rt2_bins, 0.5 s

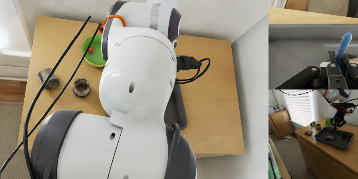R 511 -225 98, -71 -14 -69, -20 98 1, 7. Camera 287 4 850, 32 -20 -93, 4 -97 23

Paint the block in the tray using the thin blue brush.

0 125 160 128 128 128 128 255
